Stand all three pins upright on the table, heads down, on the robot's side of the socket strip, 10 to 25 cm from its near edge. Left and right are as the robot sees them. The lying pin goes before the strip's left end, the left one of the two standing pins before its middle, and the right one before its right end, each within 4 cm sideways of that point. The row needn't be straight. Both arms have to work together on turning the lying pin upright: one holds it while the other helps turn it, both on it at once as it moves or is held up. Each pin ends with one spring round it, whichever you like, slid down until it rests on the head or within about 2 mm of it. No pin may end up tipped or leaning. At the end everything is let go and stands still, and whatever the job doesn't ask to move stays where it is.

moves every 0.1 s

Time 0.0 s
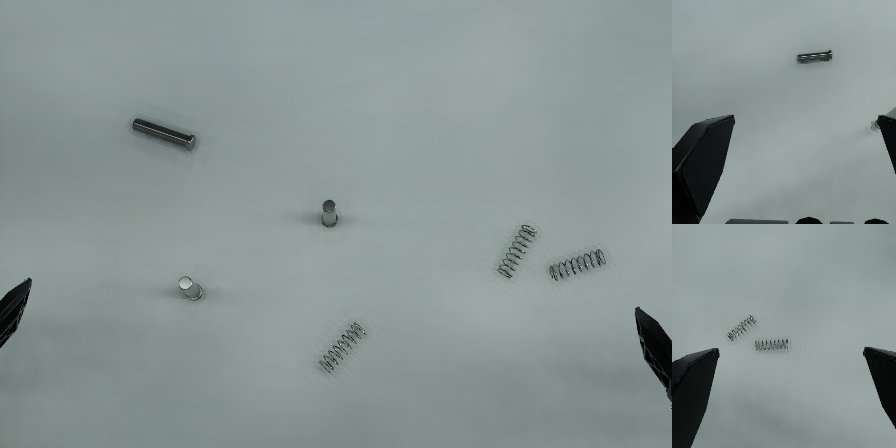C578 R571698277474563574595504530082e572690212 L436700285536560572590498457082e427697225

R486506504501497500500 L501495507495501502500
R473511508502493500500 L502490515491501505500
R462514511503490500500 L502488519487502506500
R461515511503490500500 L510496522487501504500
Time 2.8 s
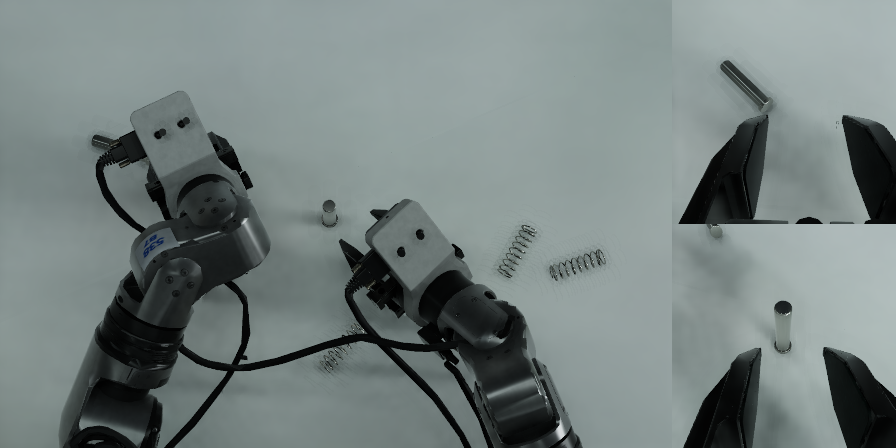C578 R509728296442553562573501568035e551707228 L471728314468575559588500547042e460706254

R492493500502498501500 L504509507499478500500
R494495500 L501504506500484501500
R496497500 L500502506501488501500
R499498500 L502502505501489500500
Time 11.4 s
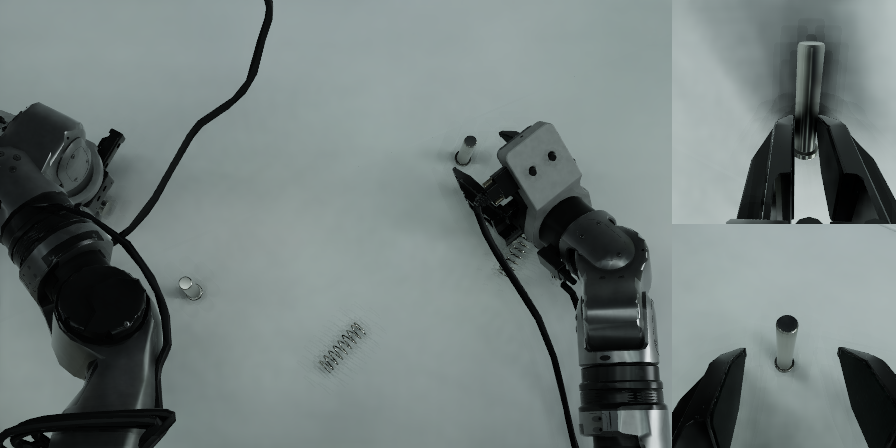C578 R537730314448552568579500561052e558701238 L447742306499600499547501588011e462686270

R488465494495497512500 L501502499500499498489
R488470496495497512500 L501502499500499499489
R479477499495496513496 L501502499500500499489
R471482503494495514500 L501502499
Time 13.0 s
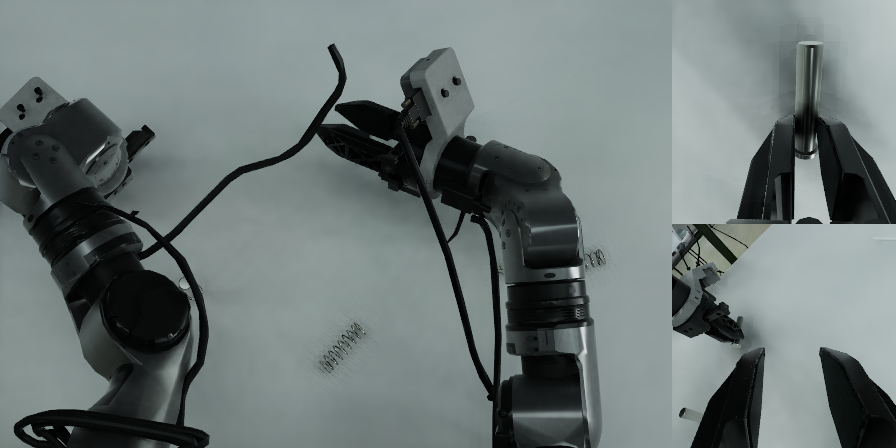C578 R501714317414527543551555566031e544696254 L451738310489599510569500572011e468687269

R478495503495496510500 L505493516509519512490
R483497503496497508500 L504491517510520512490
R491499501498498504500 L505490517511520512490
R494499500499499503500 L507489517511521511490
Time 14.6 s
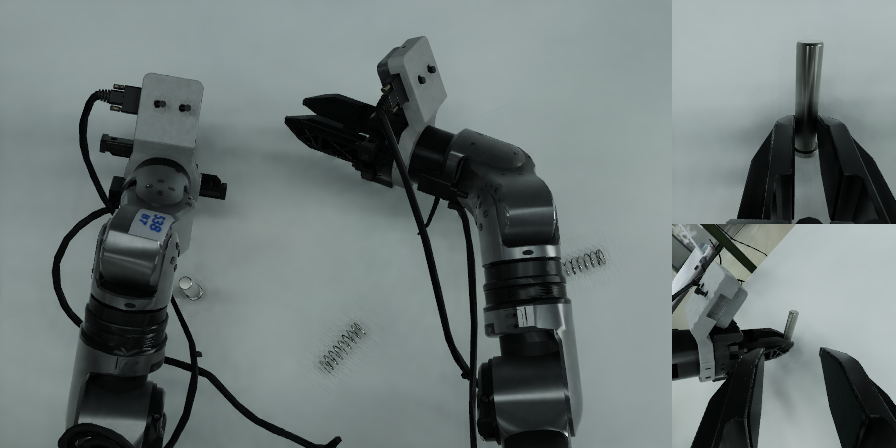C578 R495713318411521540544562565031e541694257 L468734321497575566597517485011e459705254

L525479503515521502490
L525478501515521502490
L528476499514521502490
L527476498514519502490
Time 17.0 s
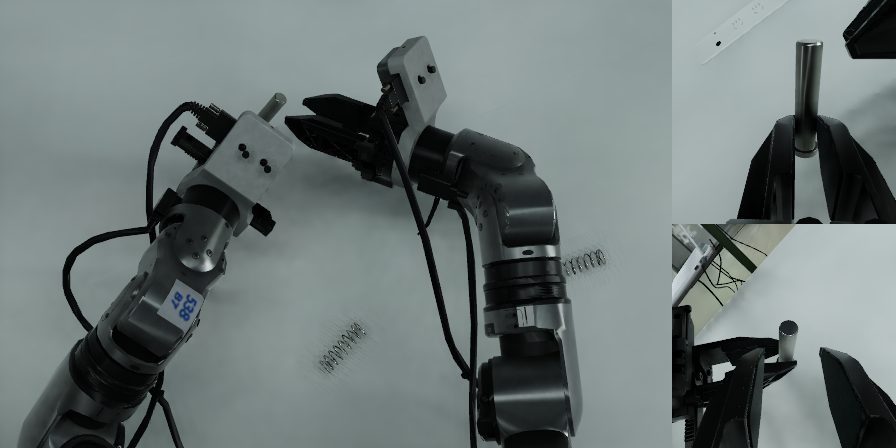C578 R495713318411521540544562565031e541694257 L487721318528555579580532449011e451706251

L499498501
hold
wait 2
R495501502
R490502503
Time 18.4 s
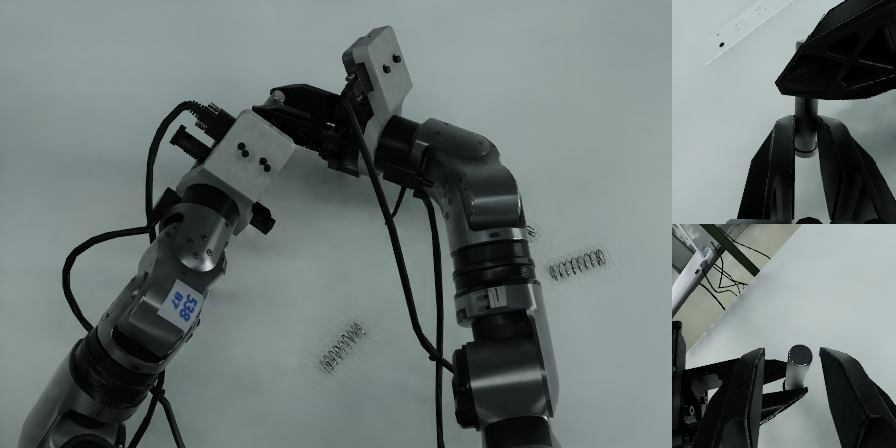C578 R488713320410520539543562566031e536691260 L487720318527554579580533450011e452706251

R499505501500500498469
R500504501500500498469
R501503500500500499483
R500502499500500499489
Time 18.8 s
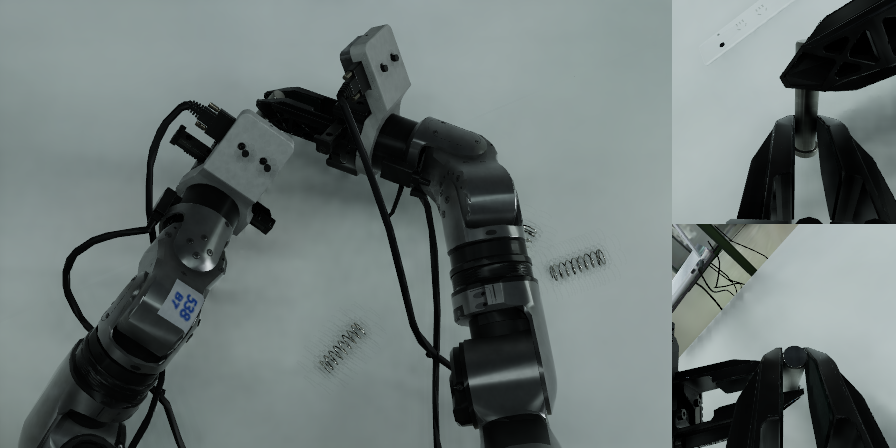C578 R488714321411521540544562565011e536691260 L487720318527554579580533450011e452706251

R500502499500500499489
R500502499500500499489
R500502499
hold
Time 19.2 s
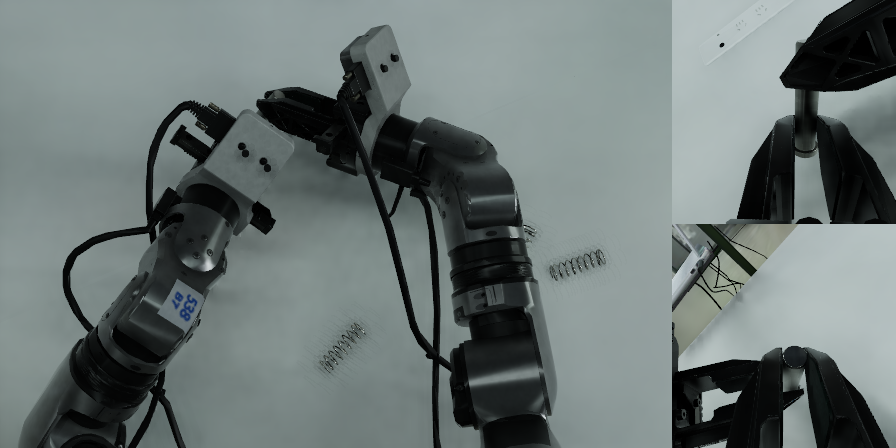C578 R488714321411521540544561565011e536691260 L487720318527554579580533450011e452706251

hold
hold
R500501499502500496490 L500501500502500496490
R499500499505500492490 L501501501505500492490
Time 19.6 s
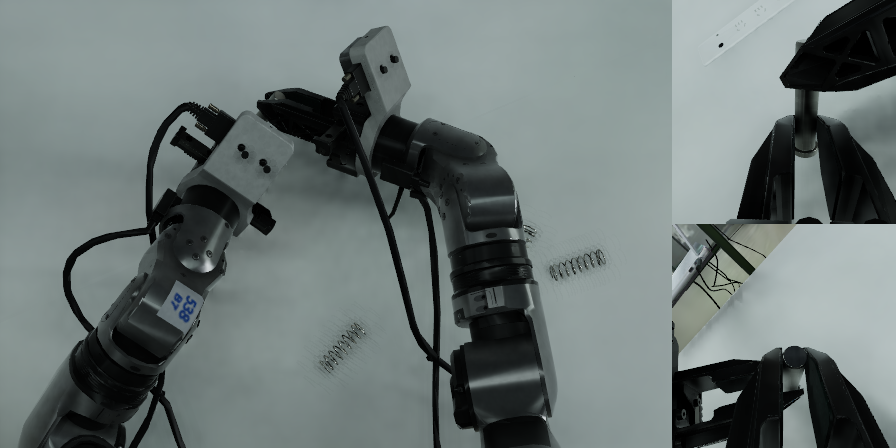C578 R488714321412523541546560566011e536692260 L487721318529553580581531450011e451707249

R498499499509500487490 L501500502509500486490
R498497500511499484490 L502498503512500483490
R497496500512499483490 L502496503513500482490
R498496499512499484490 L502495503513500483490
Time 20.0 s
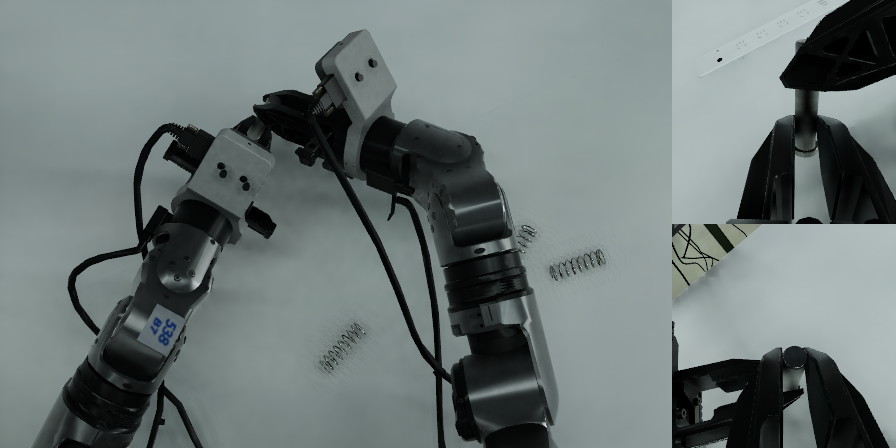C578 R488715320417535543555542572011e536694258 L488722318537537585586521453011e450710242

R498496499510500488490 L502496502510500487520
R498497499507500491490 L502496502508500489520
R499497501504500495490 L501497501504500494516
R500497502502500498490 L501500499501501497500
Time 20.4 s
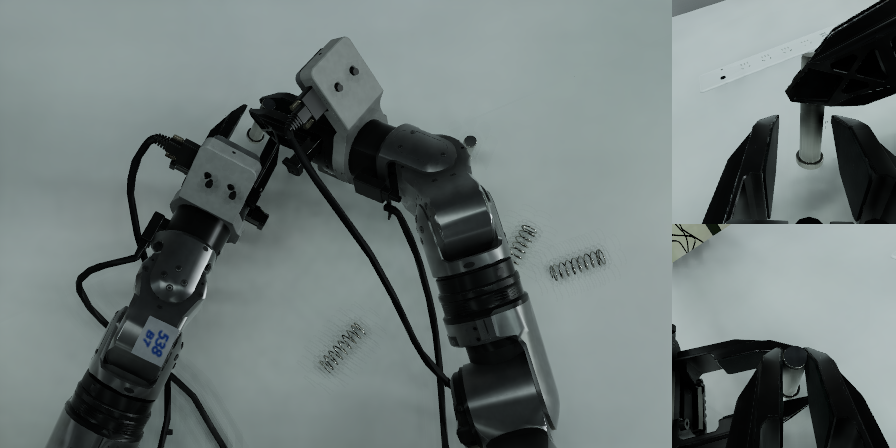C578 R487715319420540545558531575011e537695257 L488720320539526588588516456029e451711239

R501498502 L499500495
R501497503 L498500492
R501497503 L497499488
R501497502 L496497487
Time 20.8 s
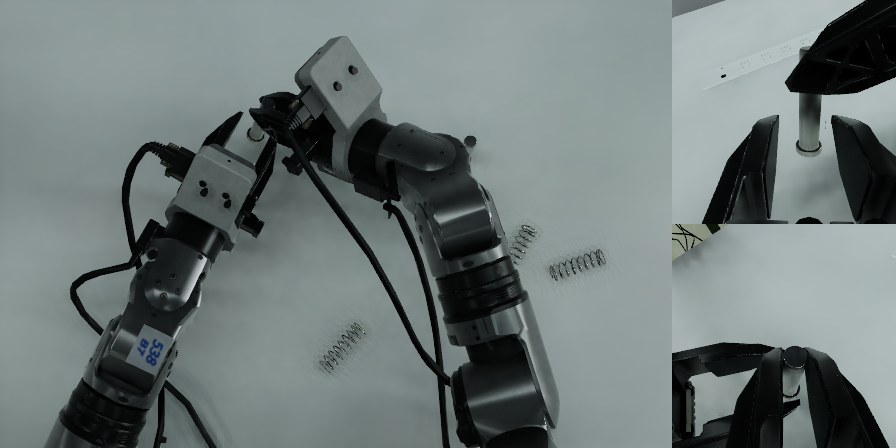C578 R487714320420540545558530576011e537695257 L487720317540526588588517455029e450712237

R501497501 L494496484
R501498501 L494495481
R497496495504495497490 L494493481496504498500
R493495489507489493490 L493491482493508497500
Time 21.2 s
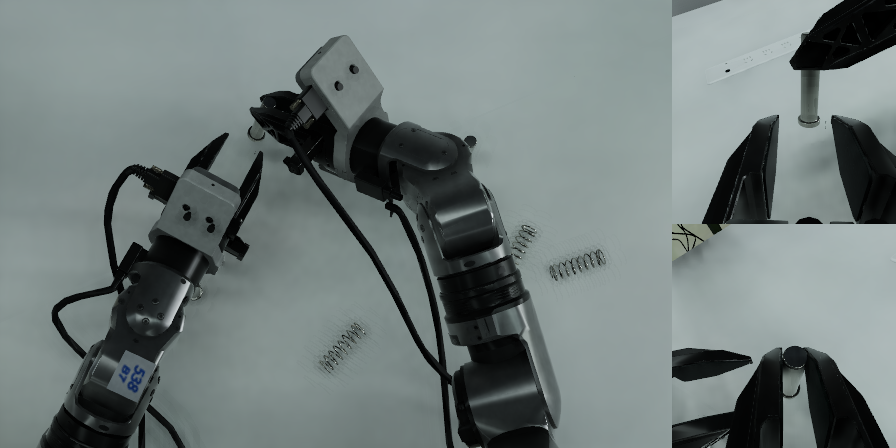C578 R487714319420540544556528578011e537694257 L484718312541527587587516454029e446711233

R490494484509484490490 L493490483488513498500
R488495482509482490490 L493491482485514498500
R492497487506488493490 L496494486489511498500
R492498488506489494490 L497495487489510498500
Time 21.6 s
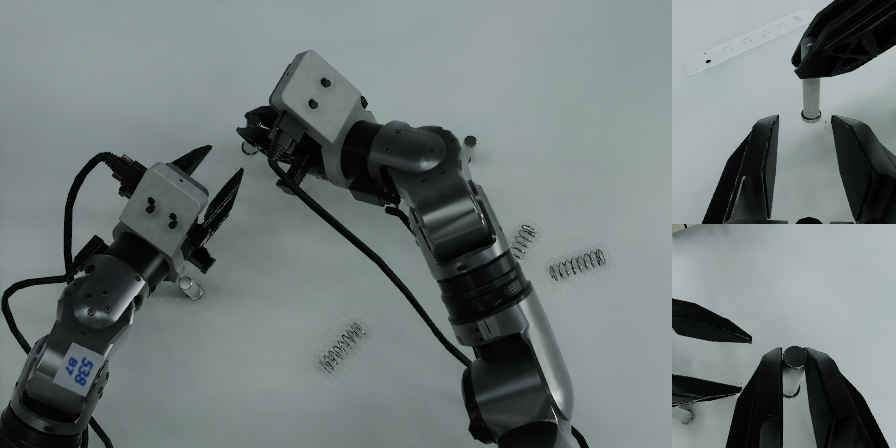C578 R484712314417545534544515588011e539693258 L481715308552537577580509441029e440707235

R493497489506489495490 L497495489490510498500
R494497490506489495490 L495495489489510500500
R495498493504493496490 L498497492492506499500
R496498494503494497490 L499499494494504499500
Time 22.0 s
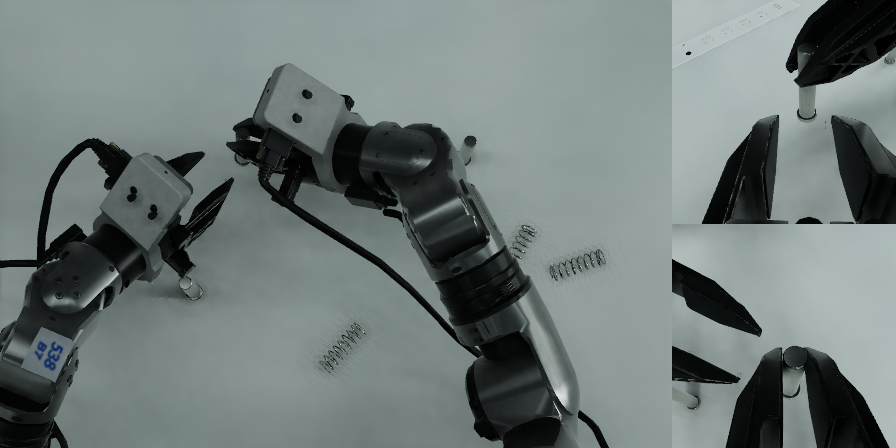C578 R482711311416547527535509593011e539692259 L479713306558544568575504433029e436704237

R497498494503494497490 L500500495495504499500
R497498494504493497490 L500500495495504499500
R497498494504494497490 L499500496495504500500
R496498495504494497490 L499500496495504499500
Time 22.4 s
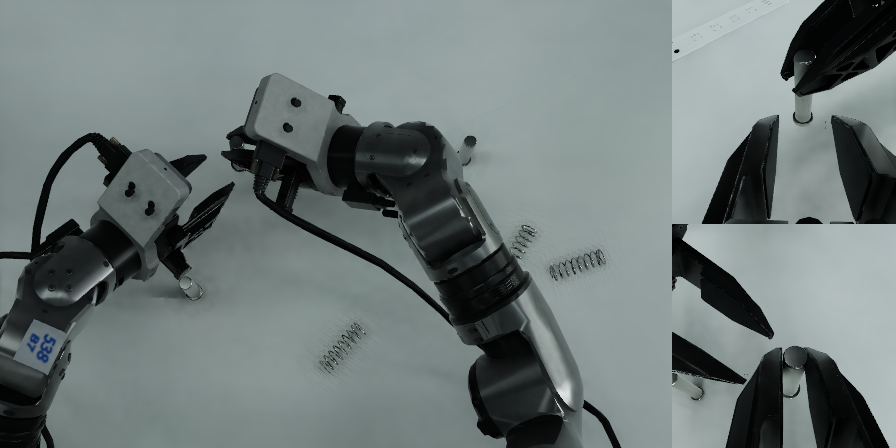C578 R481710309416549522527504596011e540691260 L479712305561547564571502430029e435703239

R497498496503495498490 L498501497495503500500
R498499498502497499490 L499502497496501499500
L499501497
L499501497
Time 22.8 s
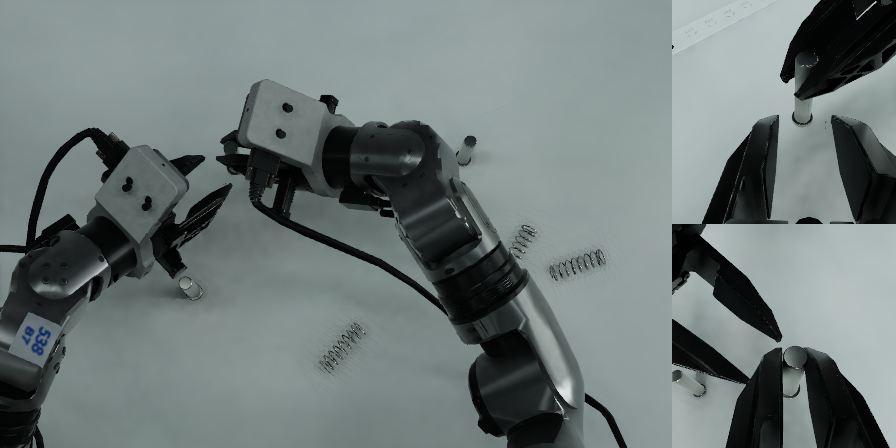C578 R480709308415549520524501597011e540691260 L479712304562549562570500429029e435702240

L500501498
hold
hold
hold
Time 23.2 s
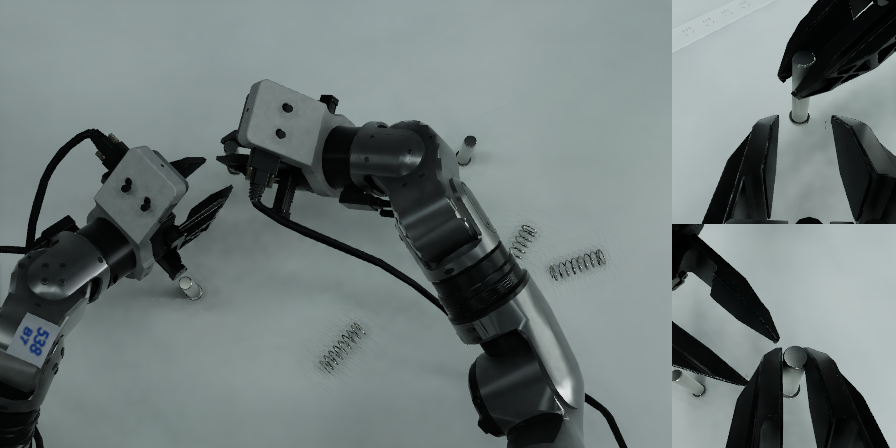C578 R480710308415549520524501597011e540691260 L479712304563548561570499429029e435702240

hold
hold
L503504504
L506507508
L509508510
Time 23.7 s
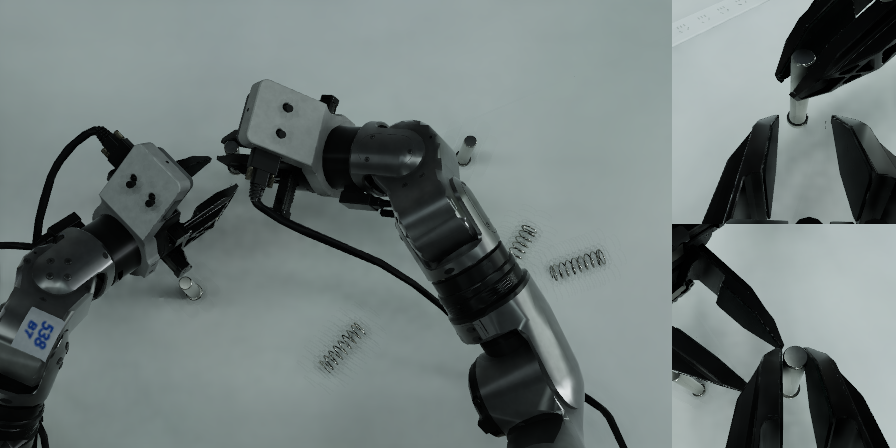C578 R480710308415549520524501597011e540691260 L481714305563549560570497428029e435702240

L506507509
L505505507
L505504507
L506503507
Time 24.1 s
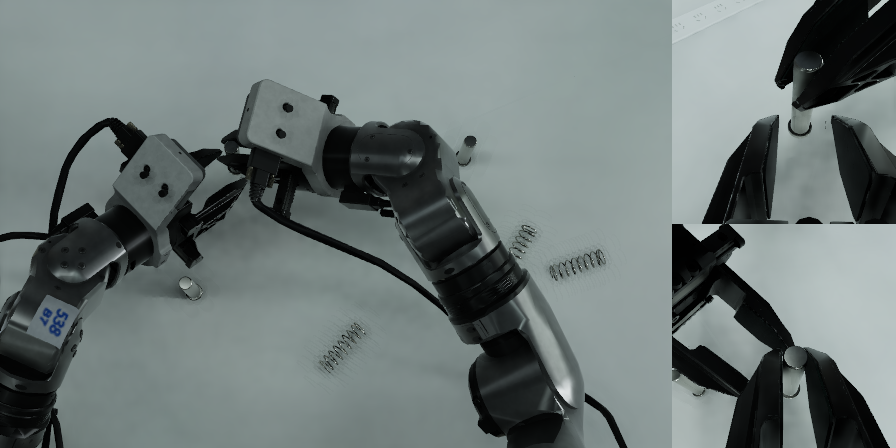C578 R480710308415549520524501597011e540691260 L482716307563549560570497428029e437702242

L505503506
L503501504
L503501504
L504501505
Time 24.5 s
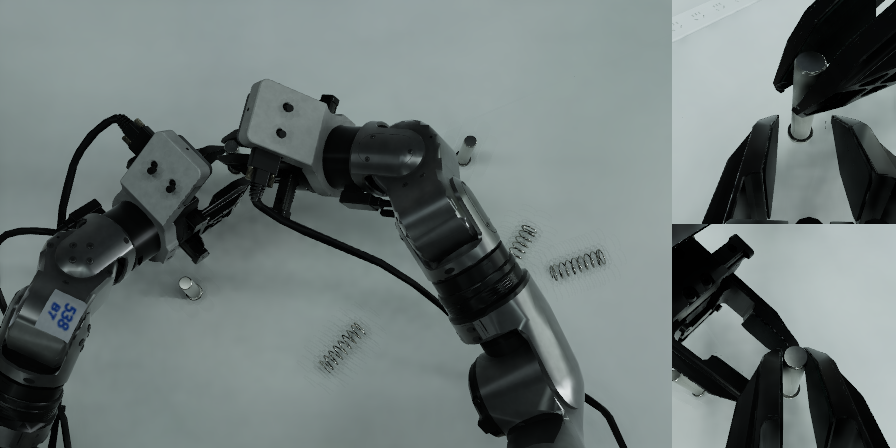C578 R480710308415549520524501597011e540691260 L483717308563549560570497428029e438703243

L504501506
L503500504502500501470
L502499503502500501470
L502498502502500501483
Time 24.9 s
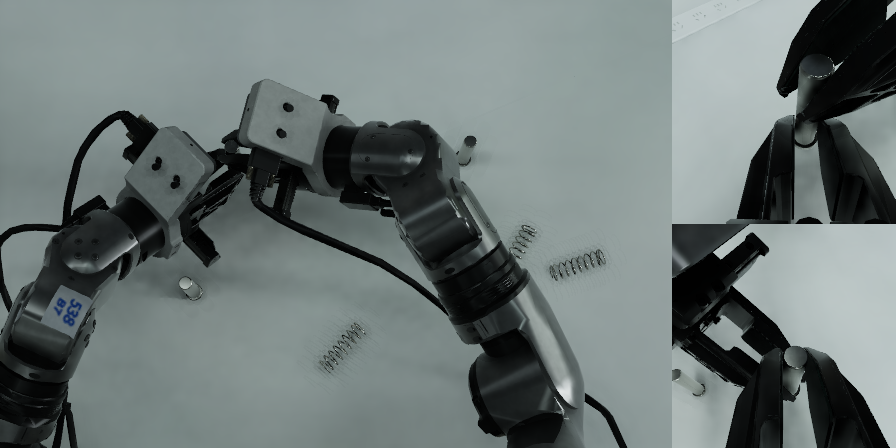C578 R480710308415549520524501597011e540691260 L484718309563549560570498429012e439703243

L502498501501501500489
L502498501501501500489
L502498501501501500489
L502498501
L501498501
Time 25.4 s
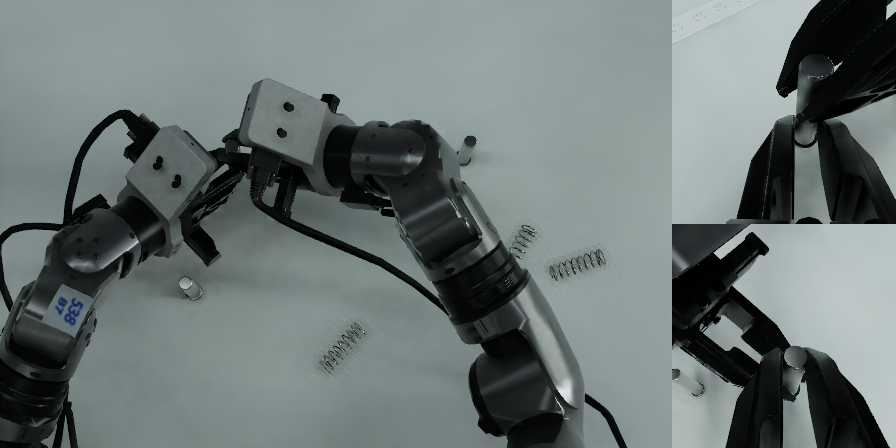C578 R481710309416549521524501597011e540691260 L484718309563549560570498429012e439703244

L501498501
L501498501
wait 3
R500500499500500500521
R500500499500500500521
R500500499500500500517
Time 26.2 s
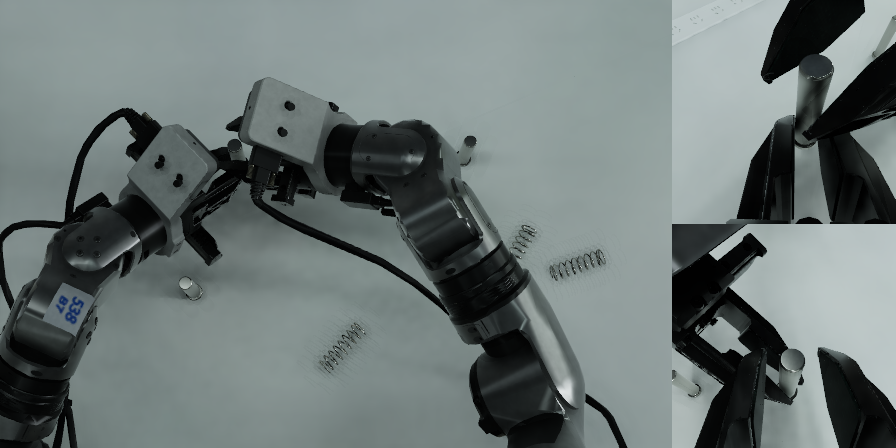C578 R481709309416549522525500597029e540691260 L484717309564549560569498428012e439703244

R500501498
R500502498
R500502498
R500502498
R503500498
R506498498
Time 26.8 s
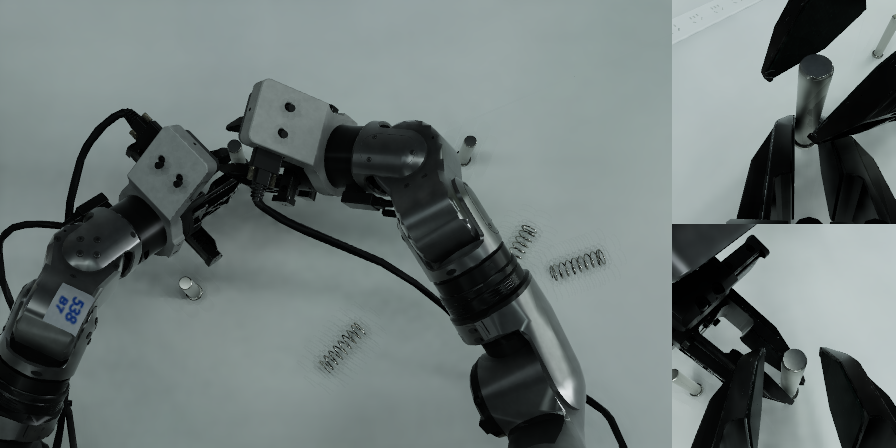C578 R481709309416549521524500597031e540691260 L484717309564549560569498428012e439703244

R509496497
R512494498
R512492498 L491511506500499500490
R512490500 L483522512500498501490
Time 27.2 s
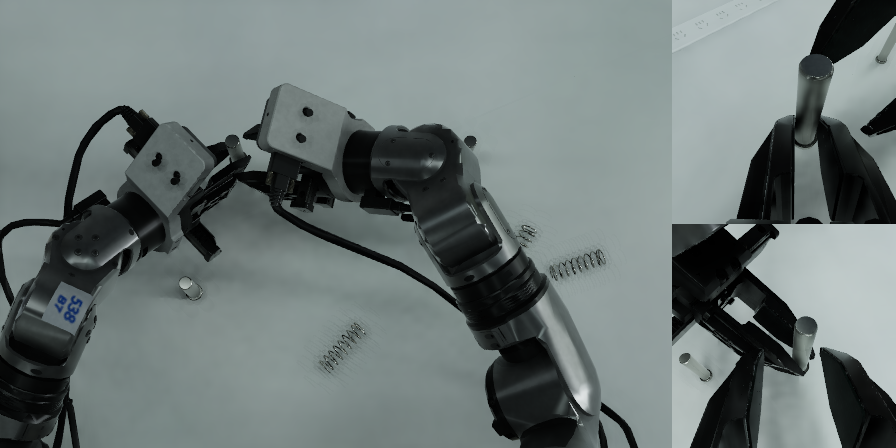C578 R485709307416551519523502597031e543691259 L483718311563547562570499429012e439703244

R511488501 L475533516498497502490
R508490502 L482528509497498502490
R502499493501504498500 L481528510497497502490
R497507484501507496500 L480528512498497501490
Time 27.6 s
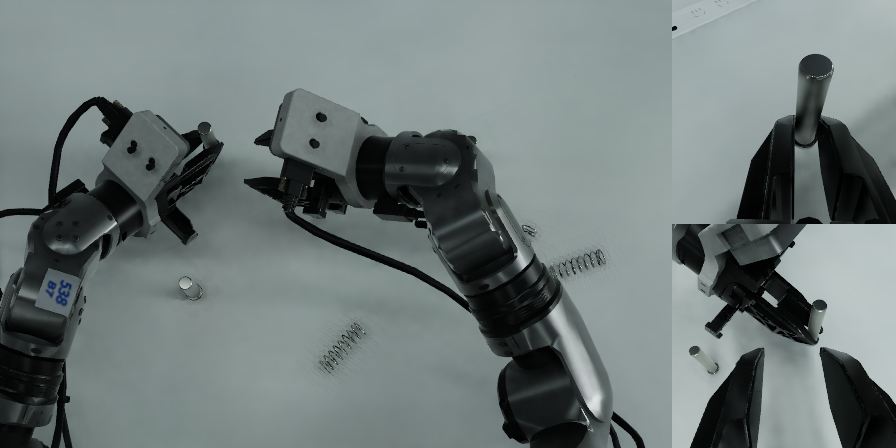C578 R487708304417552520525503597031e545692258 L476726316560548564573499432012e439703244

R495510479501508495500 L477533514498496501490
R491514476501505492500 L481530511498497501490
R489517475500503489500 L485526507
R489519477499502488500 L489522504498499501490
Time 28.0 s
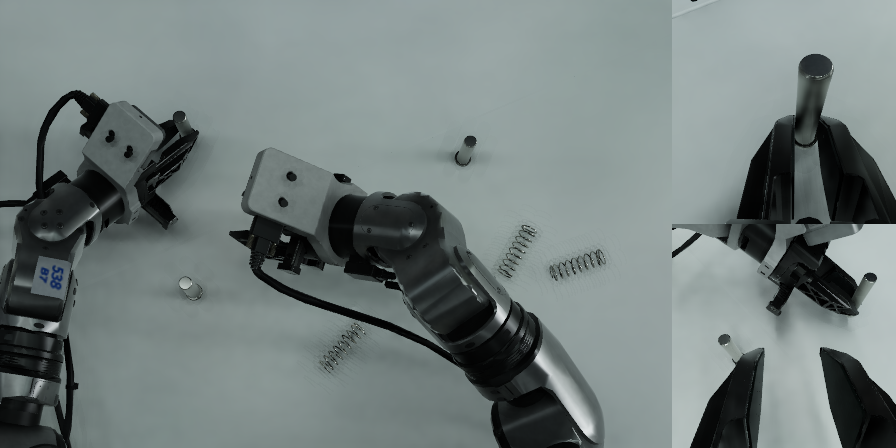C578 R483714294422559522529503596031e544697253 L470734321557548566576499435012e441703246

R491519479500499490500 L493519501
R493517482500497492500 L497515499
R494514484501495494500 L499512498
R495511488501496495500 L500510497
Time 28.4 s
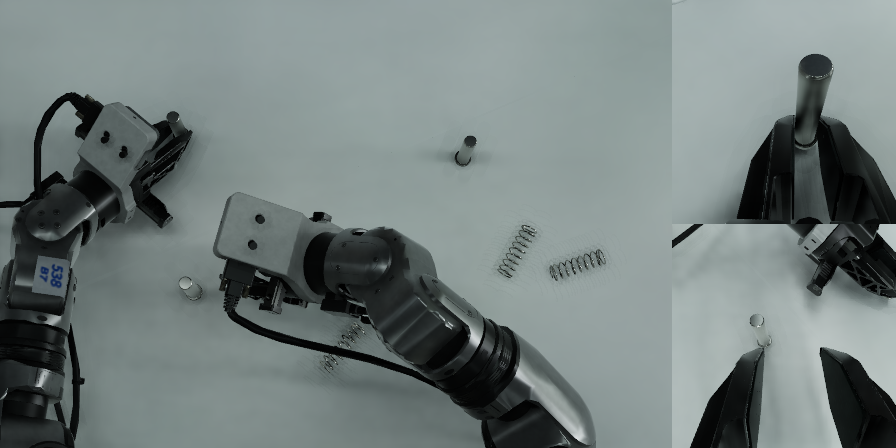C578 R481720287428567516525503597031e543698252 L469737322557548567577499436012e442704247

R495509492502497497500 L500511497
R496508496502498499500 L501510497
R496506497503498500500 L501510497
R496505499503498500500 L501509496
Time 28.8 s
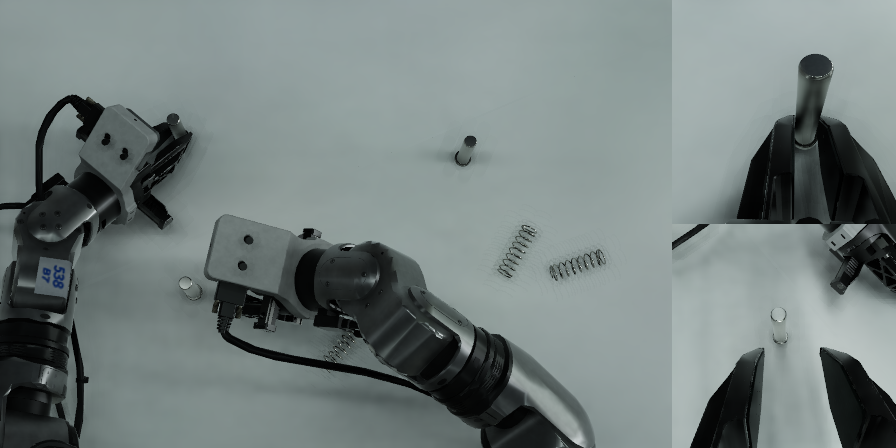C578 R479723284428568513520503598031e543699251 L468739322557548567577499436012e443704248

R497505501 L501509496
R497505503 L502507497
R496505504 L501506497
R496505504502500500500 L502505497
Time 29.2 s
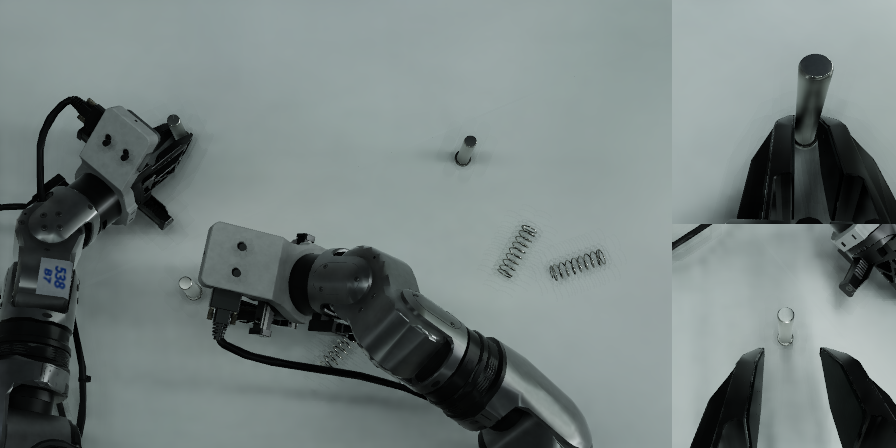C578 R478724283428568512519502598031e542700251 L468740322557548567577499436012e444704248

R497503504 L502505496
R499501504 L501505496
R500499505 L501504497
R500499505 L501504497
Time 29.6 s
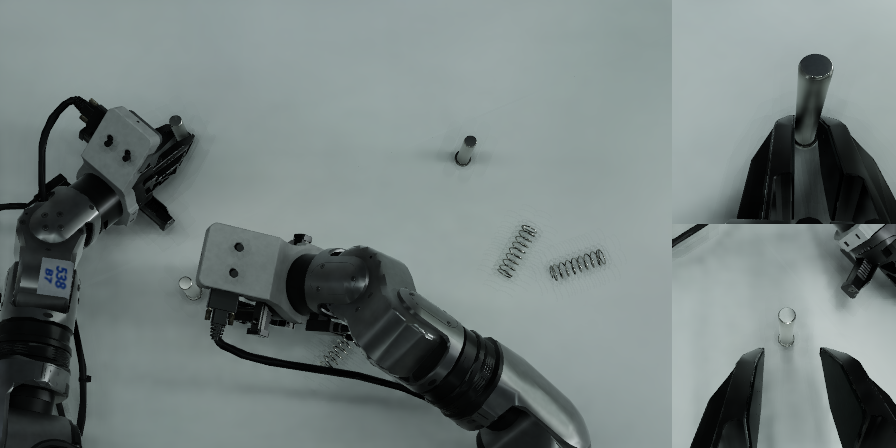C578 R478725283428568512518502598031e542700251 L469740322557548566576499435012e444704248

R500499505 L500504497
R500499505 L499504497
R500499504 L499504498
R500499503 L499503498
